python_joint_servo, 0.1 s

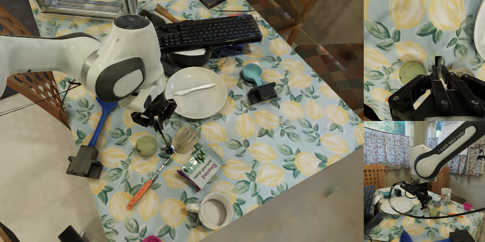R joints 40 46 -36 -94 20 125 116, 648 81 69, -10 -16 -98, 90 -43 -2, 10. Camera 462 -176 717, 34 29 -89, 66 -75 0
arm.servo_j([0.697, 0.803, -0.630, -1.643, 0.350, 2.185, 2.018])
arm.gripper.move(0.010)

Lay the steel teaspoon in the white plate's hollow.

arm.servo_j([0.699, 0.808, -0.635, -1.637, 0.354, 2.182, 2.018])
arm.gripper.move(0.000)
